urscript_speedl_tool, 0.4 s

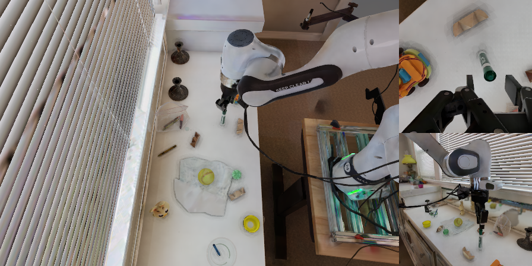R 109 836 545, -1 100 3, -63 2 -77, 45. Camera 989, 0 89 45, 100 0 0

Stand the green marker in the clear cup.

speedl(in_tool([0.001, 0.000, 0.000, 0.00, -0.01, 0.01]), a=5)
rq_move(123)
